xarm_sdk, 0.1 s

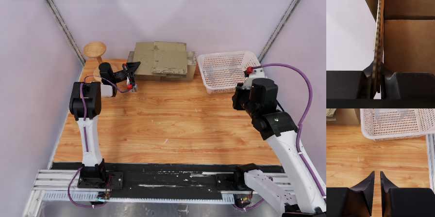R 294 -270 259, 87 2 -50, 3 -100 0, 12. L 577 171 155, 42 -91 1, 3 0 -100, 7. Camera -117 14 859, 51 2 -86, 2 -100 -2
right.set_servo_cartesian([293.7, -269.7, 258.9, -179.8, -60.2, 1.2])
right.set_gripper_position(120)
left.set_servo_cartesian([576.7, 170.5, 155.5, -89.3, 1.8, -155.2])
left.set_gripper_position(72)

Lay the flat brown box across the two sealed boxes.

right.set_servo_cartesian([293.8, -269.9, 258.8, -179.7, -60.2, 1.2])
right.set_gripper_position(117)
left.set_servo_cartesian([574.6, 169.8, 146.2, -90.0, 0.0, -155.2])
left.set_gripper_position(0)
